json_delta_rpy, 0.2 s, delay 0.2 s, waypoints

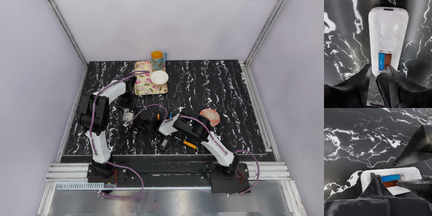R 286 233 40, 33 92 -21, 88 -22 41, 0. L 338 238 48, 13 16 -98, 0 -99 -16, 28. Camera -176 14 958, 50 1 -86, 0 -100 -1

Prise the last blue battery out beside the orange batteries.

{"right": {"position": {"x": -3.7, "y": -10.6, "z": -28.4}, "rotation": {"roll": -4.3, "pitch": 2.0, "yaw": 0.0}}, "left": {"position": {"x": -6.4, "y": 2.9, "z": -18.9}, "rotation": {"roll": 0.7, "pitch": 1.7, "yaw": 0.1}}}
